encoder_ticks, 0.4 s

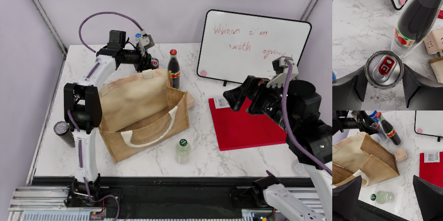R joints 20 48 75 -46 -5 27, 228 -184 372, 85 41 -33, 25 -86 -45, 85. L joints -10 129 110 -26 51 37, 528 93 141, 30 -84 -45, -94 -35 4, 53. Camera -157 -1 970, 48 4 -87, 1 -100 -4
2273,2597,2896,1528,1996,2354,85,1937,3514,3298,1747,2630,2466,53

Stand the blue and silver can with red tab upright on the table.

2273,2597,2896,1528,1996,2354,85,1937,3509,3304,1742,2626,2469,12
